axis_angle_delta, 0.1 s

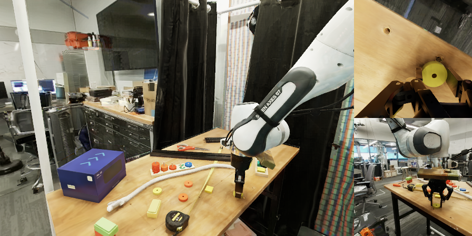R 396 -89 17, 0 0 -100, -44 90 0, 35. Camera 125 469 470, 71 -66 -25, -68 -73 -3

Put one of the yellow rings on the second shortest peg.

position: 0.1 0.0 0.4; rotation: -0.68 0.23 -0.70 0.1; gripper: 2.1
